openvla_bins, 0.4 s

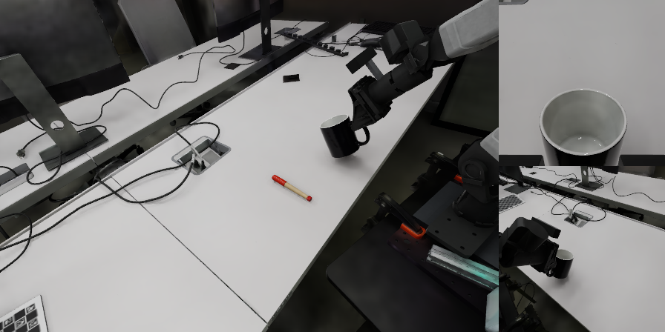R 281 -103 654, -45 30 84, 64 -55 54, 12. Camera 527, -14 -73 -67

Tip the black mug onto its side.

137 111 122 96 156 93 0
